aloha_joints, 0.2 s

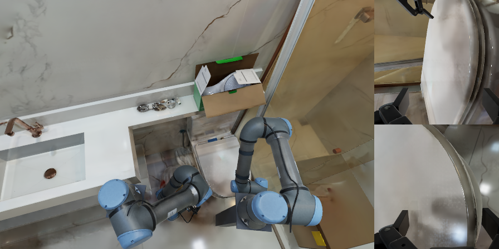R joints -88 -191 -121 -106 -97 -124, 214 -395 -471, 52 15 -84, -66 -56 -51, 87. L joints -142 -217 -80 100 93 84, 174 -115 -408, 62 -72 -30, -25 18 -95, 87. Camera -113 24 1046, 48 2 -88, 8 -100 2
[-2.483, -3.795, -1.405, 1.752, 1.621, 1.466, 1.00, -1.538, -3.336, -2.104, -1.853, -1.702, -2.160, 0.99]

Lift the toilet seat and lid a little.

[-2.483, -3.795, -1.405, 1.752, 1.621, 1.466, 1.00, -1.542, -3.348, -2.094, -1.842, -1.706, -2.162, 0.99]
